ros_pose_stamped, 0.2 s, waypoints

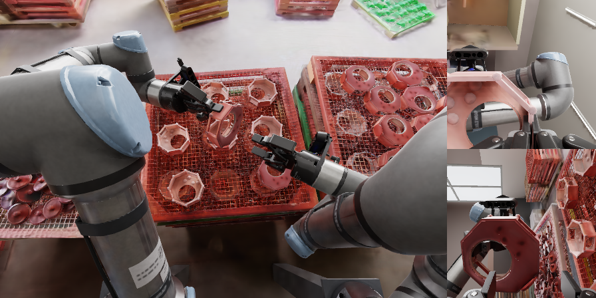R 419 -34 247, 50 86 -12, -6 -10 -99, 70. L 478 62 323, -47 -82 32, 16 27 95, 5. Camera 184 54 762, 39 -1 -92, -1 -100 1
right_pose: {position: {x: 0.4194, y: -0.0337, z: 0.2465}, orientation: {x: -0.722, y: 0.195, z: -0.174, w: 0.641}}
right_gripper: {position: 0.0696}
left_pose: {position: {x: 0.4780, y: 0.0623, z: 0.3233}, orientation: {x: 0.565, y: -0.150, z: -0.210, w: 0.783}}
left_gripper: {position: 0.0050}

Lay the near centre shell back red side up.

right_pose: {position: {x: 0.4211, y: -0.0305, z: 0.2467}, orientation: {x: -0.722, y: 0.195, z: -0.174, w: 0.641}}
right_gripper: {position: 0.0695}
left_pose: {position: {x: 0.4780, y: 0.0621, z: 0.3228}, orientation: {x: 0.566, y: -0.150, z: -0.211, w: 0.783}}
left_gripper: {position: 0.0002}
